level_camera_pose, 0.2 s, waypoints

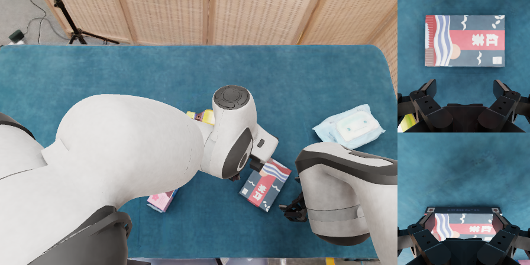R 252 798 133, -31 93 21, -57 0 -82, 85. L 131 797 218, 21 97 -14, -57 1 -82, 85. Camera 855, 0 93 37, 100 0 0
R563700283469593521443500418085 L533699305521597486443501418085

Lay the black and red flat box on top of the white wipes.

R563702283469593521443500418085 L533702304521597486443500418085
